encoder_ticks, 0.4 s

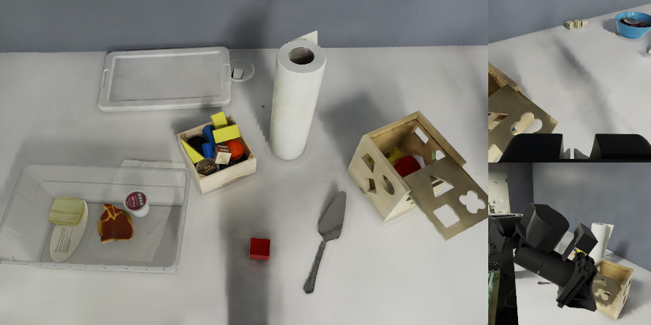R joints -59 124 125 -34 -28 -15, 359 -461 152, 78 -39 -49, -46 -89 -3, 4. Camera 142 -8 780, 51 0 -86, -2 -100 -1
1377,3464,3470,1660,1727,1873,4

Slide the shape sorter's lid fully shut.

1383,3479,3458,1671,1717,1859,5
